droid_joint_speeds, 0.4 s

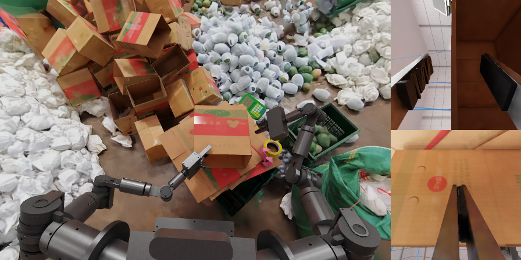R joints 149 -71 -67 -56 24 122 89, 608 -324 912, -2 62 -78, -100 -3 0, 0. L joints 49 79 0 -87 50 57 -4, 462 -53 951, 76 -65 0, -1 0 -100, 50. Camera -32 -8 2031, 49 2 -87, 6 -100 1

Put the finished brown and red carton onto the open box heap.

[0.00, 0.00, 0.00, 0.00, 0.00, 0.00, 0.00, 1.00, 0.00, 0.00, 0.00, 0.00, -0.01, -0.01, 0.00, 0.90]
